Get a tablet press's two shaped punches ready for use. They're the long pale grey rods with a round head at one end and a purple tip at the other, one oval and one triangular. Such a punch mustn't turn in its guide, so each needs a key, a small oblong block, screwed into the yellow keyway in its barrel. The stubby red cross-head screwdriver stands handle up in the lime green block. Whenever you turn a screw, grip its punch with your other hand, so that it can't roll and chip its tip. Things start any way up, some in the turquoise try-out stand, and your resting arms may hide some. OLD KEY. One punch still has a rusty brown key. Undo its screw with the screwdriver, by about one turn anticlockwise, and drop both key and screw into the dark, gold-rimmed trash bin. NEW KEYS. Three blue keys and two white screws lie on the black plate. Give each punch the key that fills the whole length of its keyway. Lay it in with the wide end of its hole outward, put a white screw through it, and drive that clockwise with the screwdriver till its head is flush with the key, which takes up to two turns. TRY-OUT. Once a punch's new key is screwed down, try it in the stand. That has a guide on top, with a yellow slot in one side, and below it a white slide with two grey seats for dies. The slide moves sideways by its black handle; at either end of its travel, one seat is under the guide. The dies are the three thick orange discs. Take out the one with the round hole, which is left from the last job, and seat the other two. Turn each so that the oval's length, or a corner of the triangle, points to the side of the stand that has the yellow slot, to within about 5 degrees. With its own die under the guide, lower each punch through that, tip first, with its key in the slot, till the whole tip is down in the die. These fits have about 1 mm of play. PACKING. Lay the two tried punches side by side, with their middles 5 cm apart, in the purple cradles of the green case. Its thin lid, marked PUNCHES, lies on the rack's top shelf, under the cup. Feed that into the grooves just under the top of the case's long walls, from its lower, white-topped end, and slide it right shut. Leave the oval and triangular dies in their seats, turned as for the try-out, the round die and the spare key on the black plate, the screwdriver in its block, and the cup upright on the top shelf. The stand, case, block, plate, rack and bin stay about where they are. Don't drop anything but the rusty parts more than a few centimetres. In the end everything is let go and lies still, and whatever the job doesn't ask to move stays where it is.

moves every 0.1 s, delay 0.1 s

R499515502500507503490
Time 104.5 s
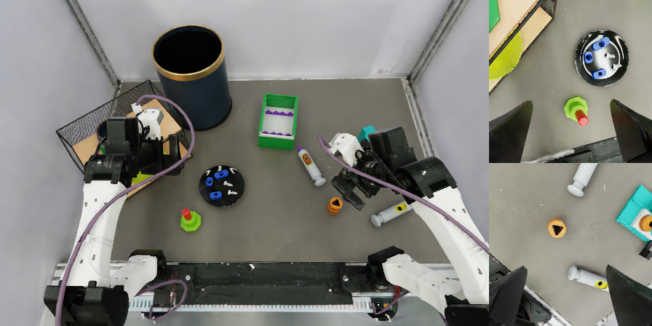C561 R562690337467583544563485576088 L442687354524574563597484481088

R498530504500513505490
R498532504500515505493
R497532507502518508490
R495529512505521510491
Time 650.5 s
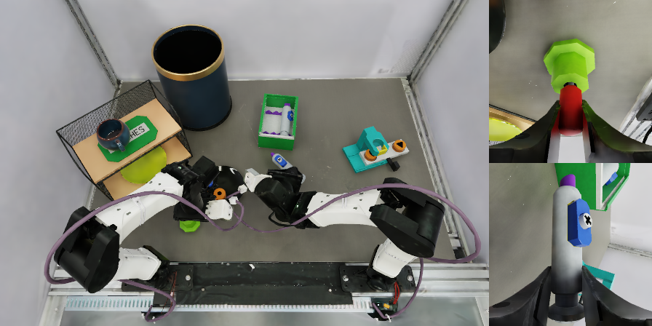C561 R527718362499546589522414546032 L450724330500600501492501400022

R506495497503503498490 L501472501
R505497498502502498490 L500472500
R505498499 L503464502500496499490
R504499499 L506457504500492498490
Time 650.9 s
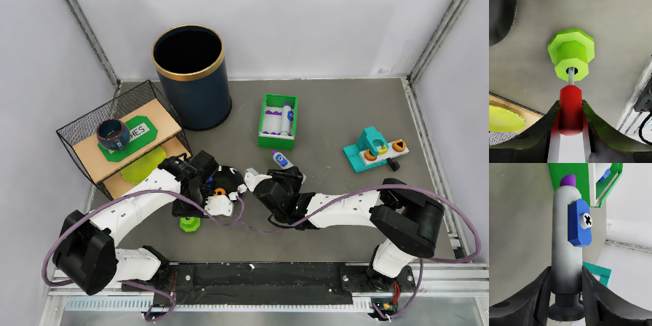C561 R528717362502544590522412542032 L450718330500600500492500400022

R503500498 L512458508500484497490
R502501498 L515466507498478496490
R502501498 L517475505495474496490
R502501498 L518478505495471496490
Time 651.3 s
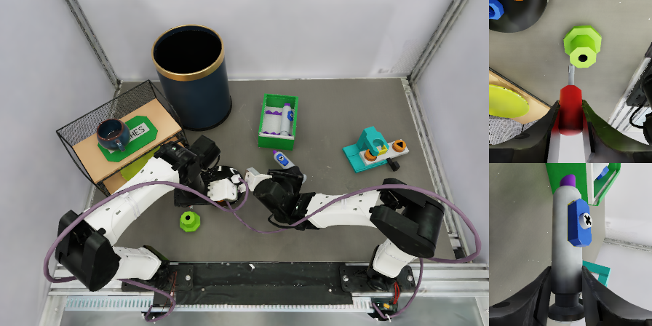C561 R528717362502543590522412542032 L455708334503600503508502400022

R502502498 L514482503496478496490
R502502499 L512482504497479496490
R502503499 L511484503497481496490
R501504499 L512483506497481496490
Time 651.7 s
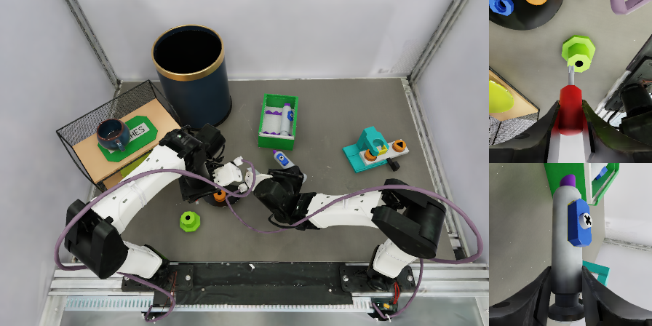C561 R528716362502543590522412542032 L458704335505600501528499404022

R501504499 L510486505498485496490
R501503499 L508487503498487497490
R500503499 L507488502498489497490
L508487503498489497490
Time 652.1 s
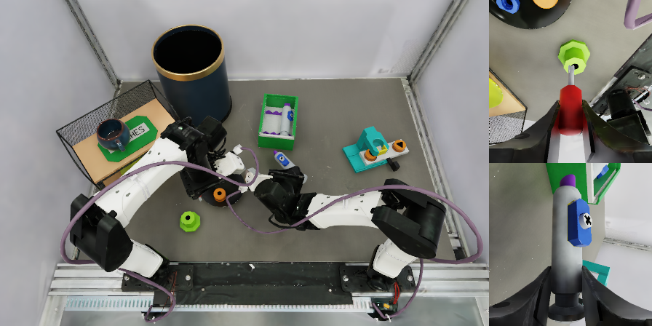C561 R529717361502543590522412542032 L461702337508600500540497408022

L509487504499489497490
L508488504499489497490
L508488504499490497490
L506489503499492497490
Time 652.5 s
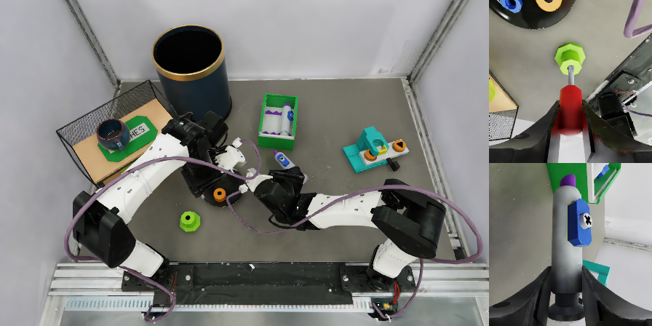C561 R529717361502543590522412542032 L463700338509600500548496413022

L504491502499495498490
L502493501499497498490
L502493501
L502493502
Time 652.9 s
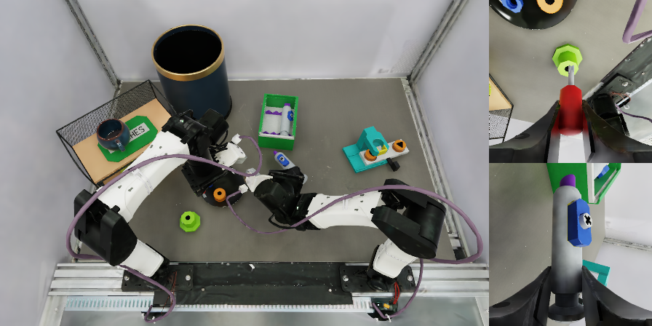C561 R529717361502543590522412542032 L463699338510600500551495414022

L502493502
L502494502
L501497500
hold
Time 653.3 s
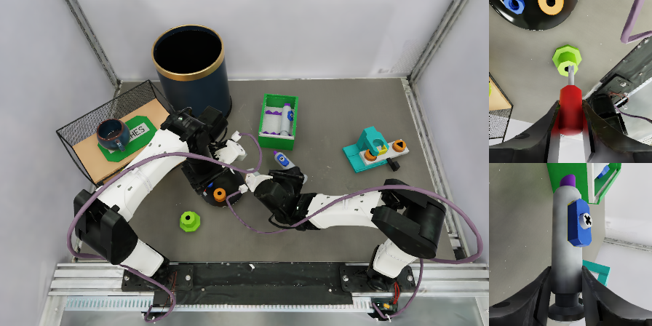C561 R529717361502544590522412542032 L464697339511599500552494415022

hold
L506495504499492499490
L512489509498484497490
L518484513497477496490
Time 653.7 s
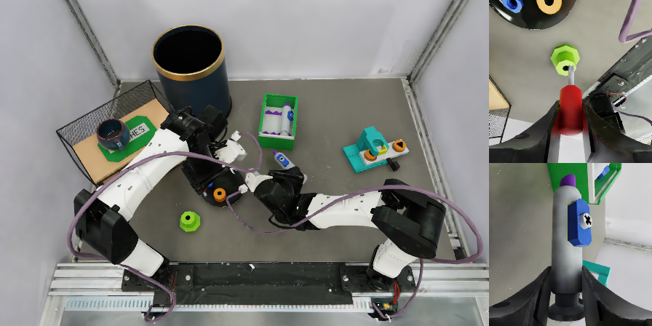C561 R529717361502544590522412542032 L465696339512599500556493417022

L520483513496473495490
L519484509494472496490
L519485508493471496490
L519486508493471496490
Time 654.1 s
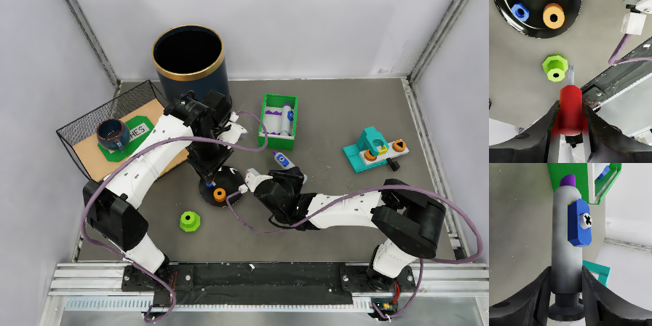C561 R529717361502544590522412542032 L472691345517599500574487434022

L520486508493470495490
L520487508492470495490
L520487509492470495490
L520488510492470495490
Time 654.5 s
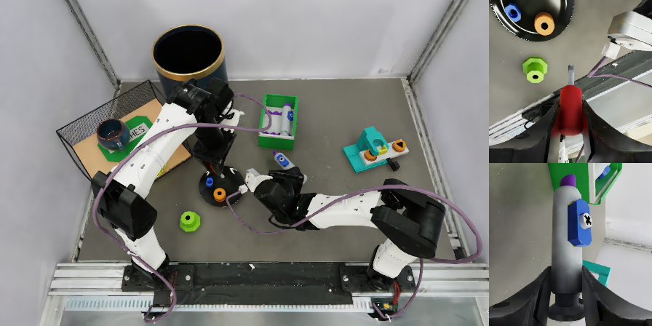C561 R529717361502544590521412542032 L478687348522598500589480458022

L520490510491471495490
L521491509491471495490
L521492510491471495490
L522493510491471495490
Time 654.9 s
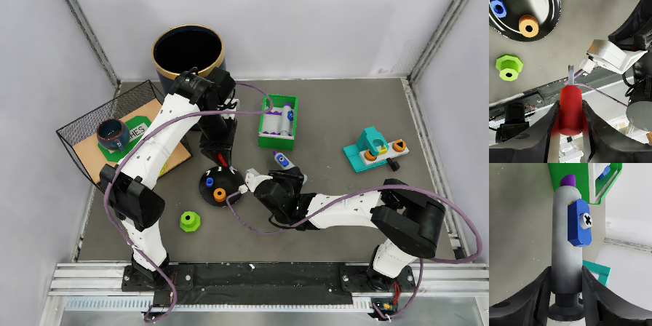C561 R529717361502544590521412542032 L484684352526596499595474485022

L522494511491471495490
L522495512490471495490
L522497513490471495490
L522499514489471495490
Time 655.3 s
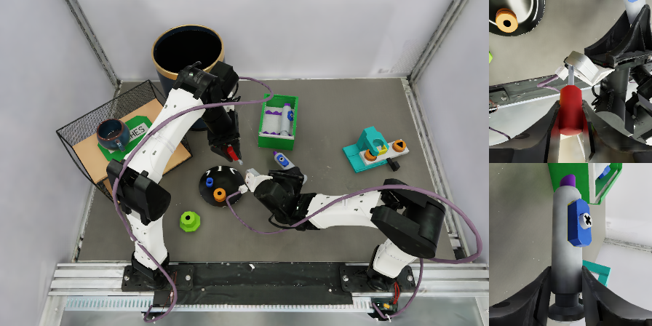C561 R529717361502544590521412542032 L490682355531595499594470514022

L522500514489471495490
L523502515490471494490
L524503517491471494490
L525505519491472494490
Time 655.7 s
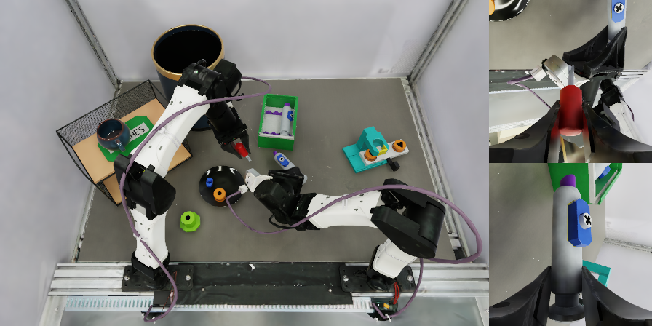C561 R529717361502544590521412542032 L495683358534594497586470542022

L526509520490472494490
L527515520489472494490
L527516520490472494490
L527520518489473494490
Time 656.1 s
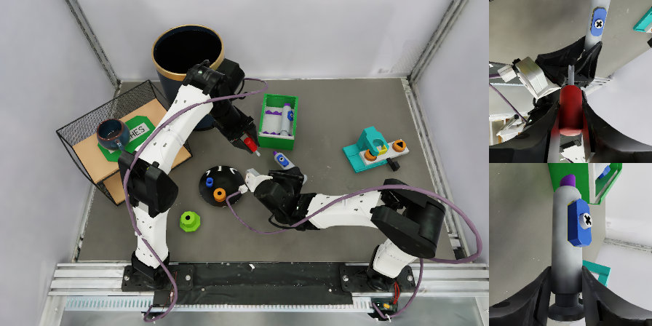C561 R529717361502544590521412542032 L501685363539592497570472566022

L527521519489473494490
L526524518490476494490
L525525515492480495490
L523522511494484495490
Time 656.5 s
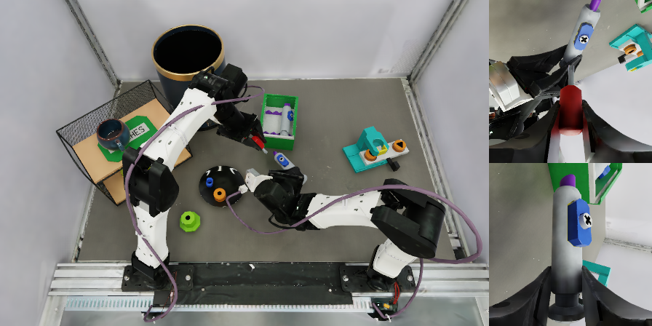C561 R529717361502544590521412542032 L506691368543590497550479584022

L522518508496488496490
L520515505498493496490
L517514503499496497490
L514515501
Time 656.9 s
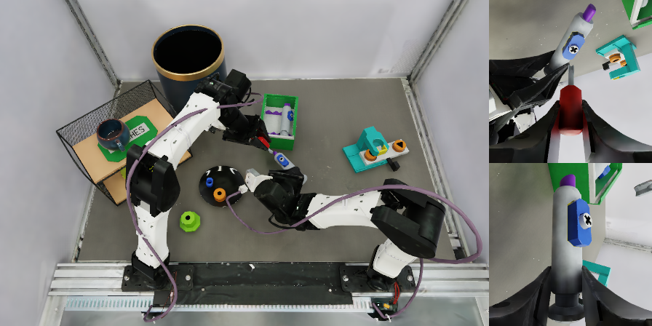C561 R529717361502544590521412542032 L510695370545589499540481589022

L513515499
L513515498
L513515497
L511513497
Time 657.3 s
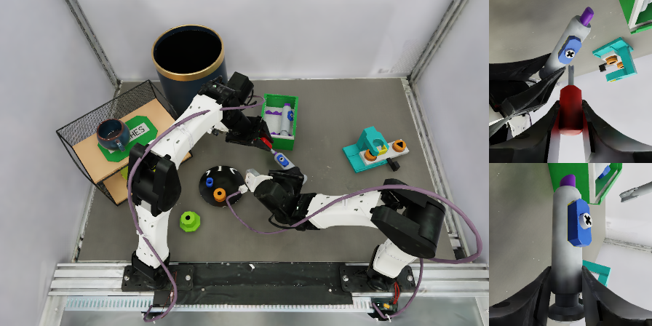C561 R529717361502544590521412542032 L511697370546589499539481590022

L509511497
L507508498
L507507497
L506506497
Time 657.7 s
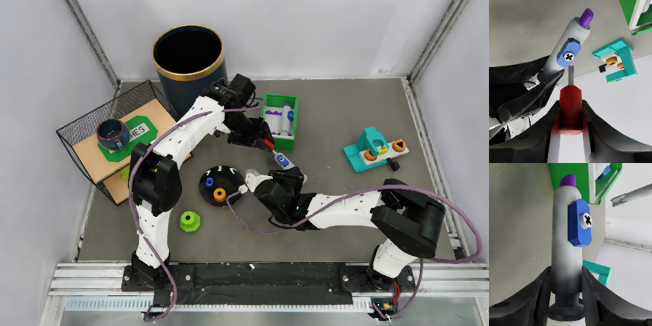C561 R529717361502544590521412542032 L512699370546589499539481590022

L504504498
L502502500
hold
hold
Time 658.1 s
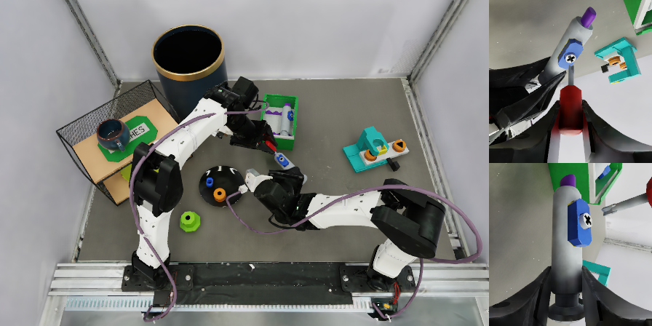C561 R529717361502544590521412542032 L514700370547589499540480589022

hold
hold
L501502499502508501490
L504504499504516502490
L507505499507523503490
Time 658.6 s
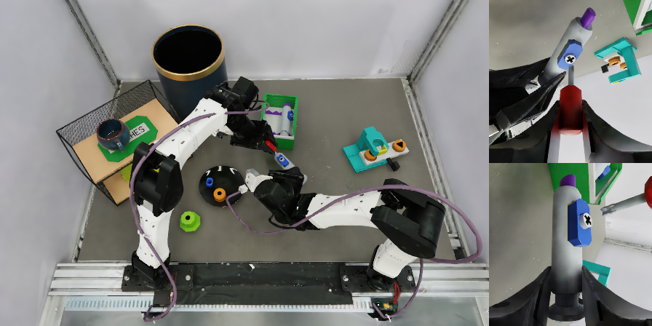C561 R529717361502544590521412542032 L514702370546589497543481588022

L508502498509528503490
L504497494507523502490
L500494493505516502490
L496494492503509502490
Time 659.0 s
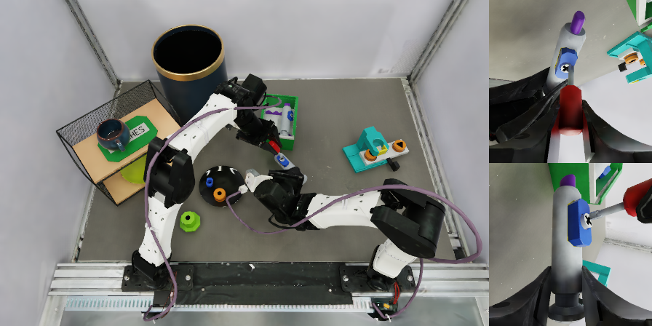C561 R529717361502544590521412543032 L517704371544590494560476577022

L497494494502506502490
L498494495502504501490
L498493496501503501490
L499494497
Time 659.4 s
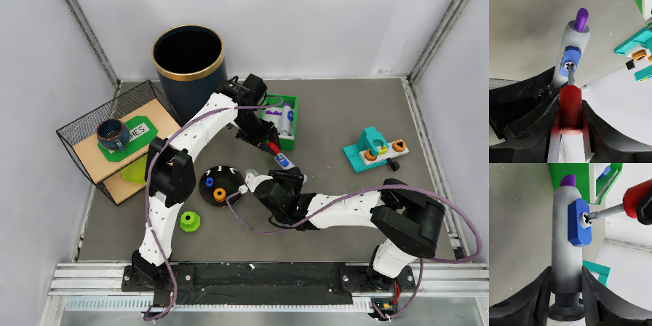C561 R529717361502544590521412543032 L516703370543590492563477574022

L499495500
L499497501
hold
hold
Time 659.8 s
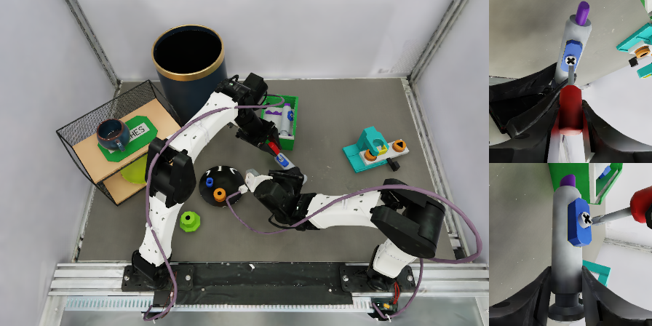C561 R529717361502544590521412543032 L516702369543590492564476573022

hold
L499500502
hold
hold
hold
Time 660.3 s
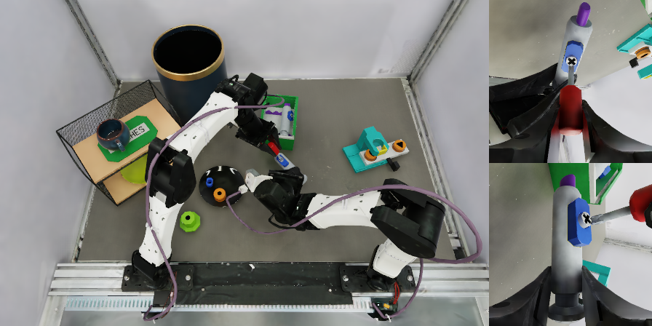C561 R529717361502544590521412543032 L516702369542590493564476573022

L501502502
L501505503
L502506503
L503508503
L503508503
L503508502
L502509501
L501509501
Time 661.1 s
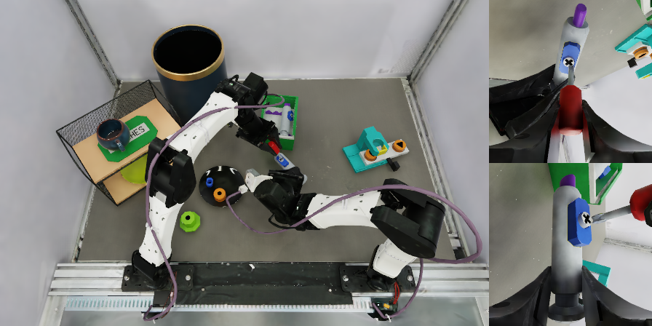C561 R529717361502544590521412543032 L517702370543590493564475573022

L501509500
L501508500
L501507499
L501504500
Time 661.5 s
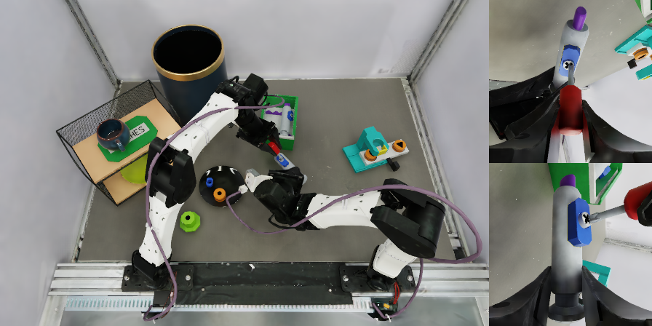C561 R529717361502544590521412543032 L517703370543590494564475573022

L501504499
L500503499
L500502499
hold
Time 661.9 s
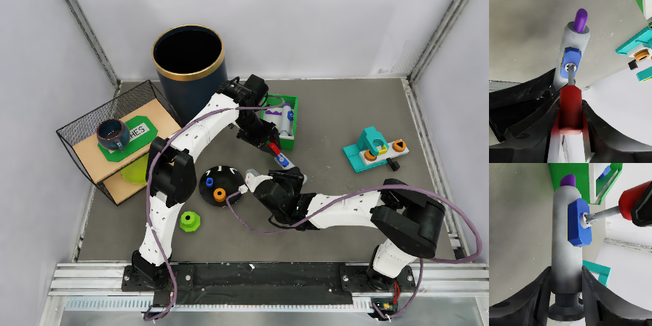C561 R529717361502544590521412543032 L517705370542590493564476573022

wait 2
L501500499
L503501499
L503501499506512499490
L502501498512524498490
L502501499521542497490
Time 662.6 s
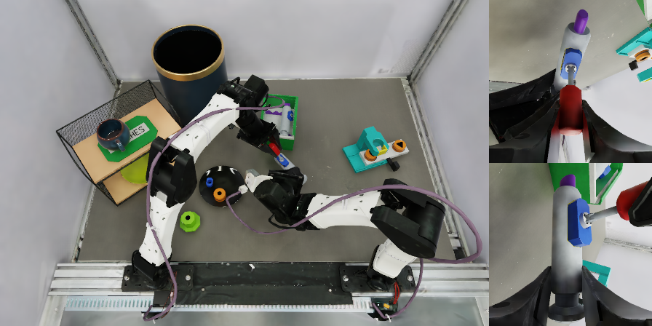C561 R529717361502544590521412543032 L517705370542590493567474570022

L502501499527556496490
L501501499532566495490
R499498501 L501501499535571495490
R499498501 L500500499536574494490
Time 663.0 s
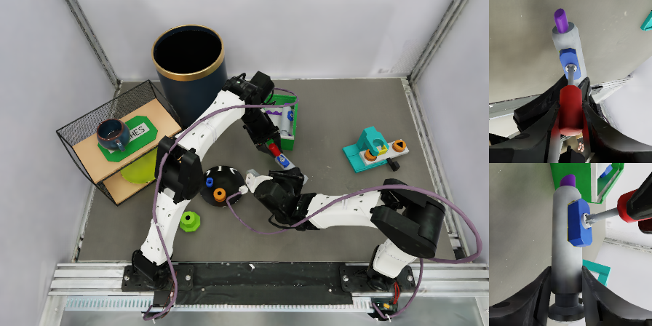C561 R529718361502545589520412543032 L517705370542590492589460520022

R499498501 L500500499537575494490
R499498501 L500501499536575494490
R499498501 L500501499536575494490
R499498501 L500501499536576495490
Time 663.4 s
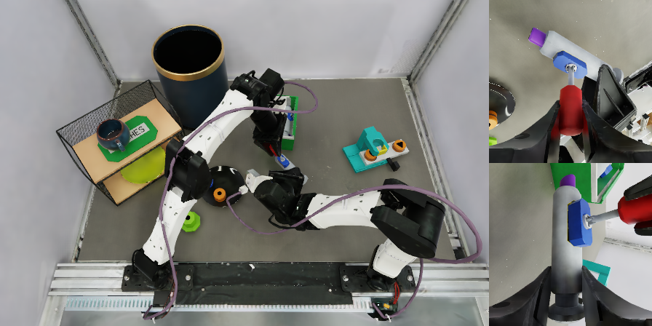C561 R529718361502545589520412543032 L518705370543590494576460449022

R499498501 L500501499536577495490
R499498501 L499500499537578495490
R500497501 L499499499538578495490
R500496502 L500497500538578494490
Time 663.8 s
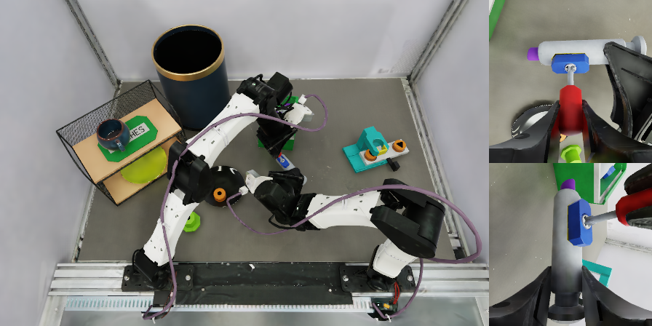C561 R529718361501546589520413545032 L517707369542590493514486402022

R500495502502502501490 L501496501537577494490
R501495502502502501490 L502496501536576494490
R501496502502502501490 L502496501536576494490
R501496502 L502496501533568495490
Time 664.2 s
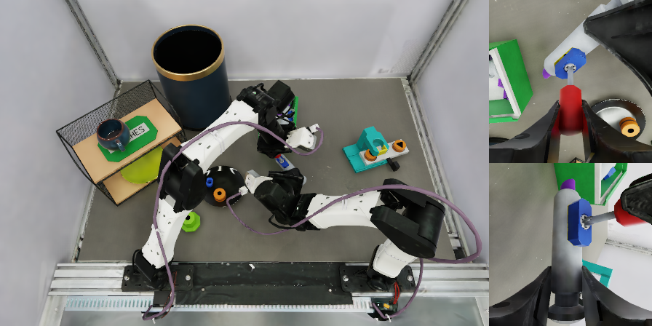C561 R529718361501546589520413545032 L517707369542590493456513411022

R501496502 L503496501529560495490
R501496501 L503496500520542497490
R502496501 L503496500513527498490
R501497501 L502497499507515499490
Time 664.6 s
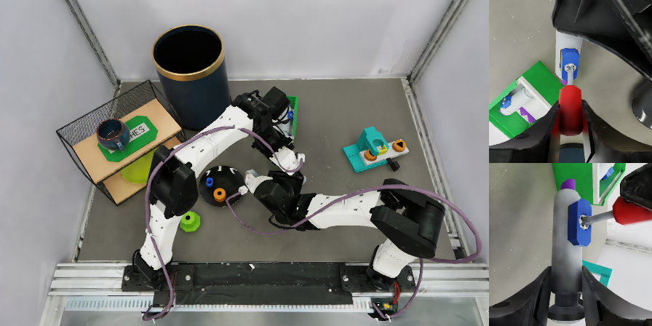C561 R529718361502545589521412543032 L517706370542590493423532444022

R500498501 L501498499504509499490
L499498498499499500490
L499497498495491501490
L497493499495490501490
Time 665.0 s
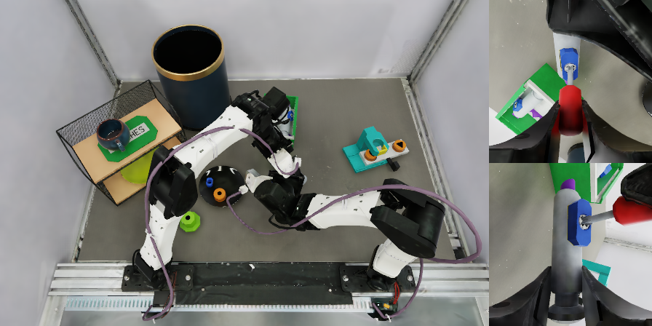C561 R529718361502544590521412543032 L518706370542590493421533448022

L495490499496492501490
L494487499497495501490
R499503499 L492486498497497501490
R500504498 L493488498497497501490
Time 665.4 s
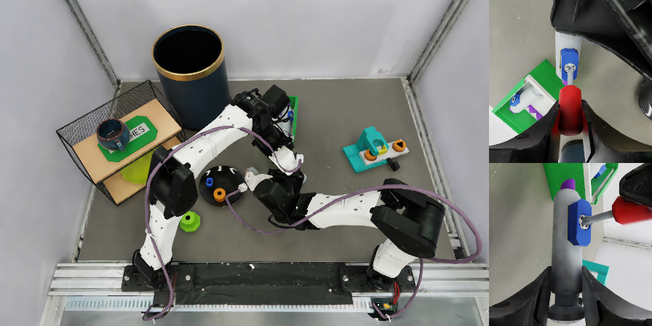C561 R528716362503542591523411540032 L517703371542590495424532444022

R502506497497498498490 L494491497496498500490
R503508496497498497490 L494494497496498500490
R503508496497498497490 L495494497496498500490
R503508496497498497490 L495494496496498500490
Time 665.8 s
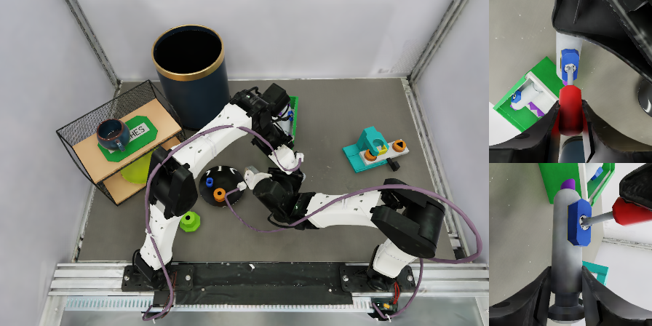C561 R528715362503541591524411539032 L517703371542591495424532444022

R503508496497498497490 L495494496496498500490
R503508496497498497490 L496494496496498500490
R503508496497498497490 L498495496497499499490
R504508497497499497490 L500497497497499499490
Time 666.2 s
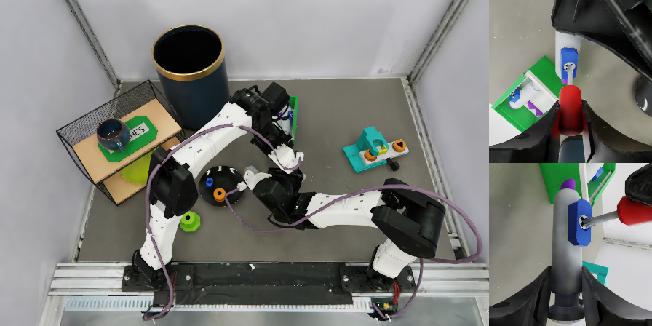C561 R528716362502542591524412540032 L516701369541591493424530442022

R504506497498499497490
R502504498 L502499503
R501502499 L502499504
L502500504
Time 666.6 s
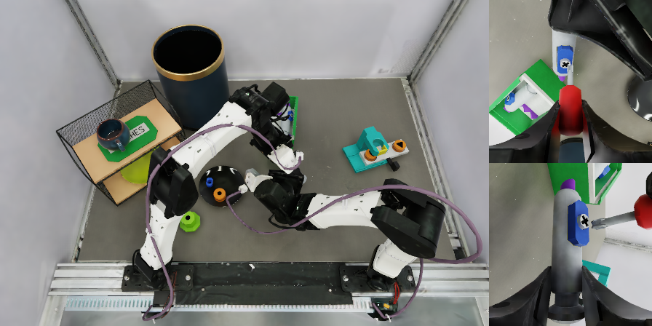C561 R529717361502544590522412542032 L516701368541591491424528441022

L502500504
L502500503
L502500503
L502500502
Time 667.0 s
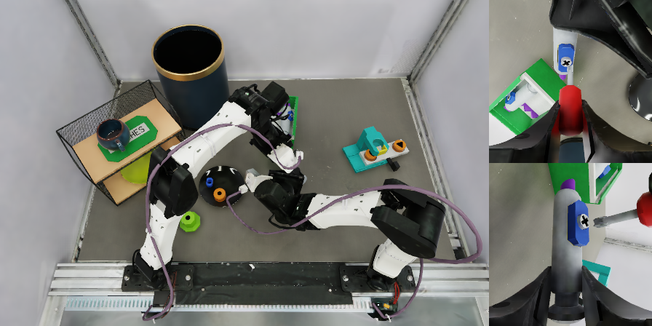C561 R529717361502544590522412542032 L516701369542591492425529441022

hold
hold
hold
hold
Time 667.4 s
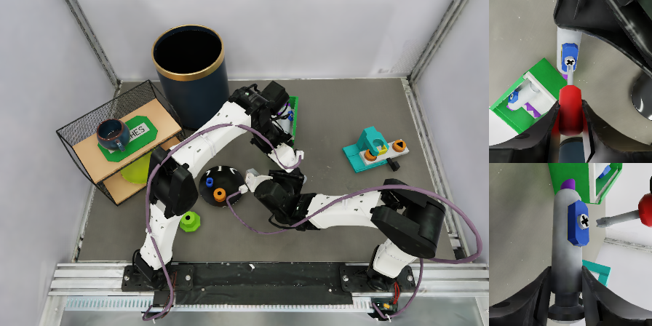C561 R529717361502544590522412542032 L516701370542590493425531442022

hold
L498501499495489501490
L498501499489478501490
L497500499481461502490
L498499500474448502490
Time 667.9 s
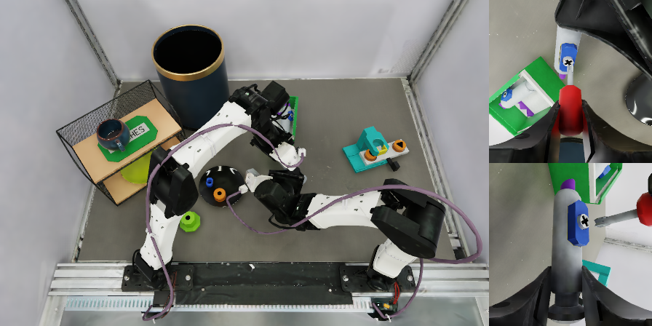C561 R529717361502544590522412542032 L516702370543590493434526430022

L496497499469439503490
L494497495465435503490
L493497492463433503490
L494498489462432504490
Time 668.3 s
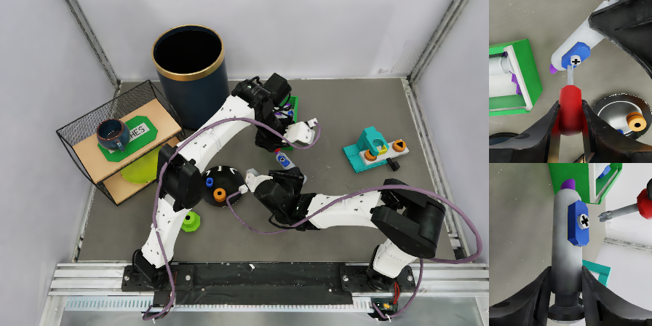C561 R529717361502544590521412542032 L516702372545589494484502401022

L496497489461432504490
L499496490461432503490
L500496491461433503490
L500496492461433503490
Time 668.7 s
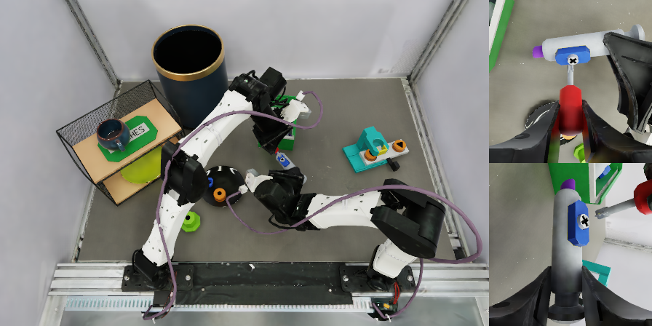C561 R529717361502544590521412542032 L515702371546588494545470416022

L503496494461433503490
L504498495461433503490
L505501496461433503490
L506498499462433502490
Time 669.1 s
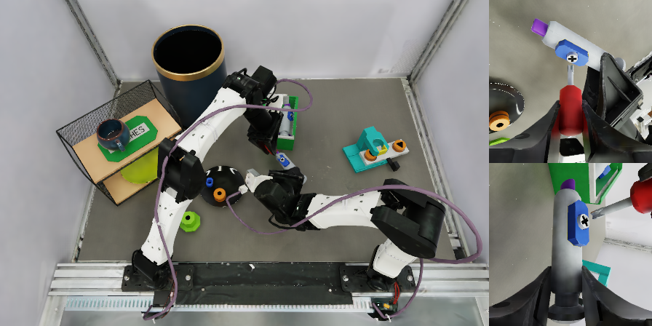C561 R529717361502544590521412542032 L514705369546588490584453474022

L507489501469440501490
L508478504476447499490
L508473505487464497490
L507475503494479497490
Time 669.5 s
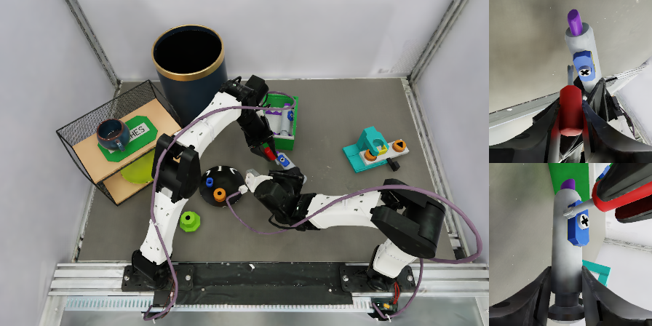C561 R529717361502544590521412542032 L515708369547588488585459534022

L505479502499489497490
L503482502502495497490
L503483501503497497490
L502483501504498497490
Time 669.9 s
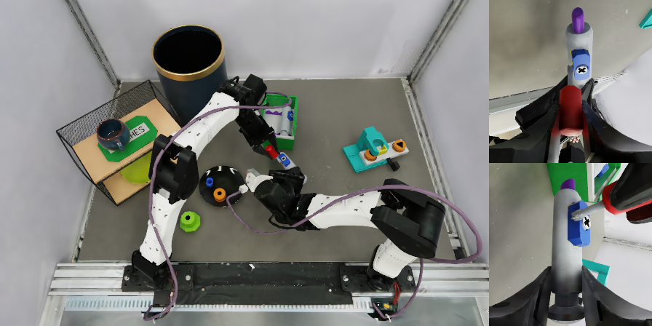C561 R529717361503543590521412542032 L516707369547587489582462543022

L502484501504499497490
L502486501504500497490
R498502500 L502491502503501497490
hold
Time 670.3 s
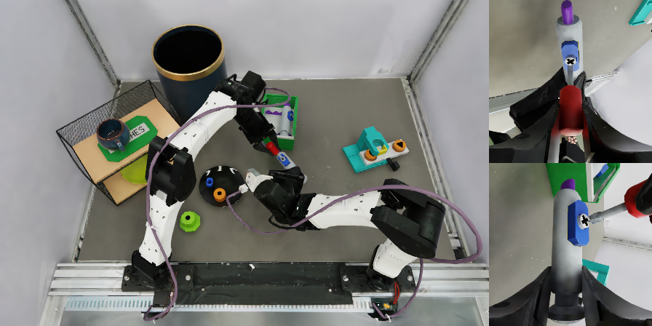C561 R529717361503543590522412542032 L516701370551586494579456542022

L499506498
L498507498
L498507498
L498507498
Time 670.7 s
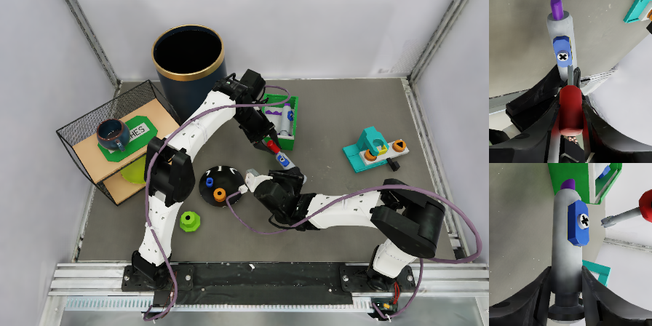C561 R529717361502544590521412542032 L517701370552585494579455542022

L498507498
L498507498
L499506498
L499506499
L499506500
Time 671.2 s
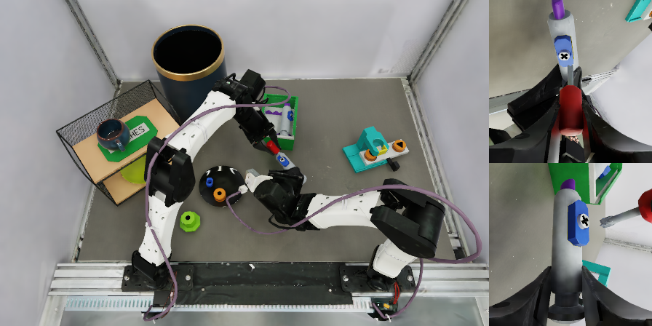C561 R529717361502544590521412542032 L516702370551586492580457542022

L500504500
hold
hold
L500498501
